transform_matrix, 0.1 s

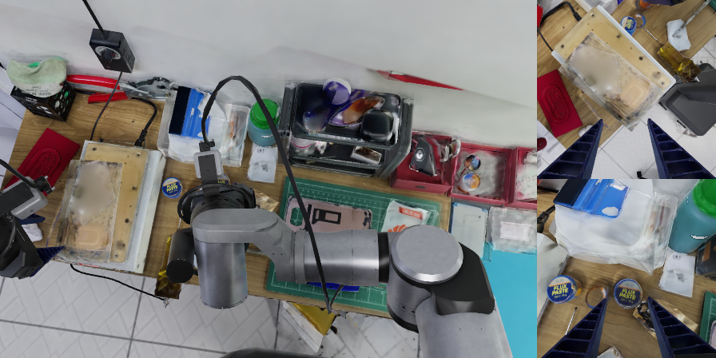R 395 129 53, 58 19 -79, 31 -95 -1, 54. L 256 370 172, 30 -30 -91, -71 -70 0, 57. Camera 168 9 961, 27 3 -96, 13 -99 0
right matrix: 0.752 0.307 0.584 0.395 0.238 -0.952 0.194 0.129 0.615 -0.007 -0.788 0.053; gripper: 0.054
left matrix: 0.637 -0.711 0.296 0.256 -0.644 -0.703 -0.302 0.370 0.423 0.002 -0.906 0.172; gripper: 0.057

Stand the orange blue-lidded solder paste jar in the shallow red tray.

right matrix: 0.752 0.307 0.583 0.401 0.240 -0.952 0.192 0.131 0.614 -0.004 -0.790 0.044
left matrix: 0.637 -0.713 0.294 0.256 -0.645 -0.702 -0.303 0.369 0.423 0.003 -0.906 0.172; gripper: 0.058
